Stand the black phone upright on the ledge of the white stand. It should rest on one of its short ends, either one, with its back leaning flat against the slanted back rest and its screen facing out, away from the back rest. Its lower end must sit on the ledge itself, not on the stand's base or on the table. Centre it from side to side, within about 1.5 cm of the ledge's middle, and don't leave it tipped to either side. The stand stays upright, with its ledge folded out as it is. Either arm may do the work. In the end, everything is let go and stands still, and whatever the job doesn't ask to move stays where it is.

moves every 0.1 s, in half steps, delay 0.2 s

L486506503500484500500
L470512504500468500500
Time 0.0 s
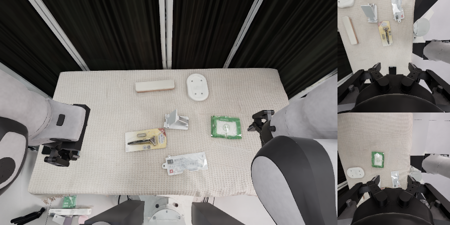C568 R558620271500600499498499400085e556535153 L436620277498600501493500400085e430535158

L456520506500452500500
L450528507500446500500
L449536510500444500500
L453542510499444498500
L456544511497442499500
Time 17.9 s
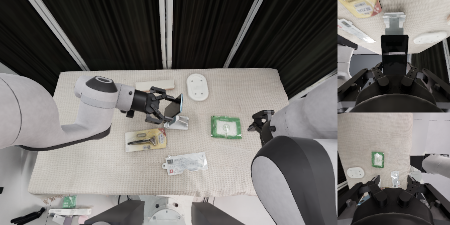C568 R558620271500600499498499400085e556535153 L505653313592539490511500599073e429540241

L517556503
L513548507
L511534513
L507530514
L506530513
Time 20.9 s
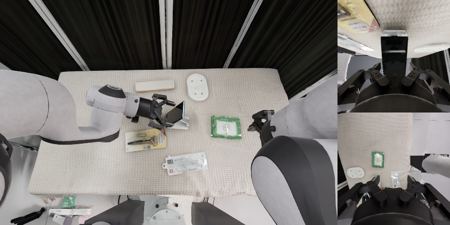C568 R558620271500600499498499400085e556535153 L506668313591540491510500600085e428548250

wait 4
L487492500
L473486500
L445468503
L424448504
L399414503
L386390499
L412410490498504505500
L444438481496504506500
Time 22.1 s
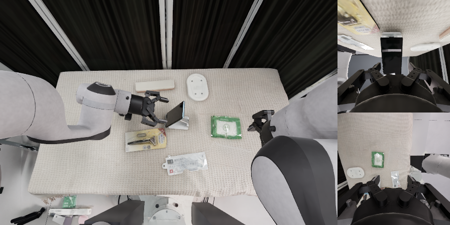C568 R558620271500600499498499400085e556535153 L497662317592538493508499600085e426546248

L477470471495504507500
L493492468492506506500
L496498470492506506500
L495498476494506505500
L496494482496504504500
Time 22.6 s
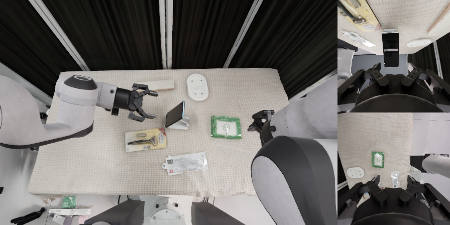C568 R558620271500600499498499400085e556535153 L489653317592538494508497600085e424541241

L496492488
L496492493
L498494496
L497496499
hold
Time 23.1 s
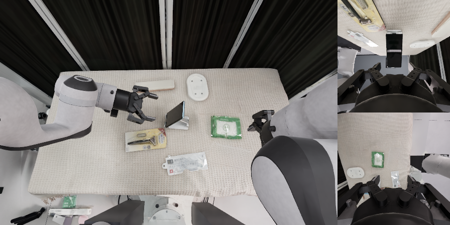C568 R558620271500600499498499400085e556535153 L488653315591540491510500600085e425540240

hold
hold
hold
hold
hold
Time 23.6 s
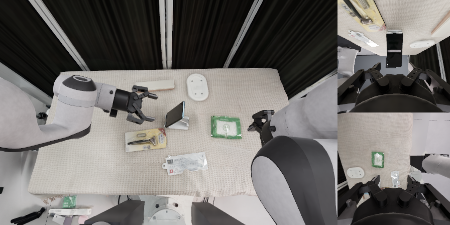C568 R558620271500600499498499400085e556535153 L488653315591540491509500600085e425539239

hold
hold
hold
hold
hold
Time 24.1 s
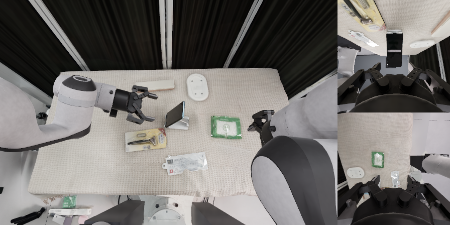C568 R558620271500600499498499400085e556535153 L488653315591540491509500600085e425539239

hold
hold
hold
hold
hold
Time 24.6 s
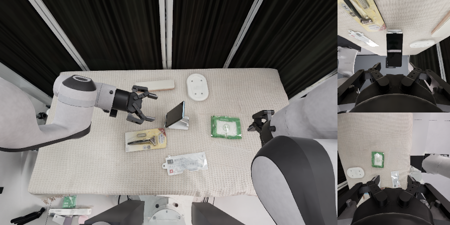C568 R558620271500600499498499400085e556535153 L488653314591540491509500600085e425539239

hold
hold
hold
hold
hold
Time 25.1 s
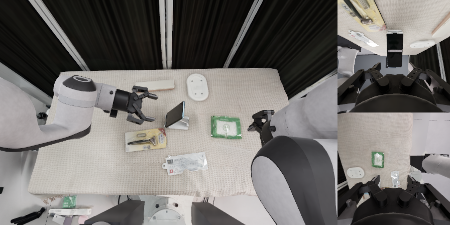C568 R558620271500600499498499400085e556535153 L488653314591540491509500600085e425539239

done
